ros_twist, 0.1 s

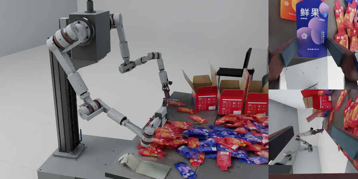R 595 -210 180, 18 98 1, 2 0 -100, 78. L 541 142 87, 30 -41 -86, -7 -91 41, 60. Base. Camera 781 -1809 868, -23 91 -34, 97 24 0

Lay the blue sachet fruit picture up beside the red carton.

right_twist: {linear: {x: 0.000, y: 0.000, z: 0.000}, angular: {x: 0.00, y: 0.00, z: 0.00}}
right_gripper: {position: 0.078}
left_twist: {linear: {x: 0.010, y: 0.230, z: -0.066}, angular: {x: 0.83, y: -0.07, z: -0.25}}
left_gripper: {position: 0.043}
cmd_vel: {linear: {x: 0.000, y: 0.000}, angular: {z: 0.00}}
